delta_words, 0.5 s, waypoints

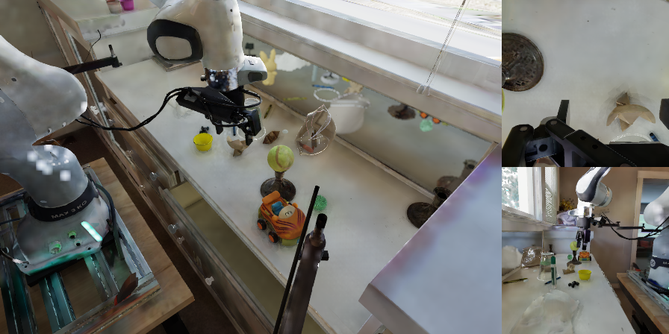R -43 471 608, 7 100 7, -85 2 53, 88. Camera 587, 0 69 73, 100 0 0

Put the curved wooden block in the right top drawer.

R right 4 down 11 away 58 tipaway 3 ccw 4 open 1
